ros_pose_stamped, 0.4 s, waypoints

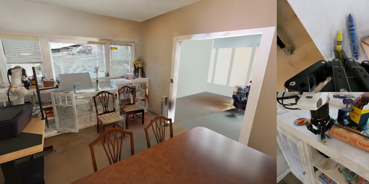R 664 -33 407, 5 -5 -100, 88 -47 7, 7. Camera -2570 -512 1000, 82 -51 -25, -52 -85 0
pose: {position: {x: 0.6645, y: -0.0332, z: 0.4073}, orientation: {x: 0.858, y: 0.512, z: 0.009, w: 0.034}}
gripper: {position: 0.0071}

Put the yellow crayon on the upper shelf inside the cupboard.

pose: {position: {x: 0.6583, y: -0.0318, z: 0.4273}, orientation: {x: 0.858, y: 0.513, z: 0.011, w: 0.034}}
gripper: {position: 0.0000}
